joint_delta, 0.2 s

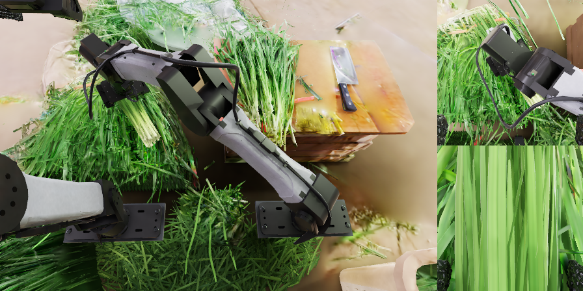R joints 52 161 138 -43 6 21, 395 265 245, 33 25 -91, 49 -87 -6, 87. L joints 12 76 99 -85 7 11, 271 251 613, 47 -1 -88, -2 -100 0, 94. Camera -83 -3 859, 44 -3 -90, -2 -100 2

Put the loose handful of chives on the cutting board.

R500502502494495491490
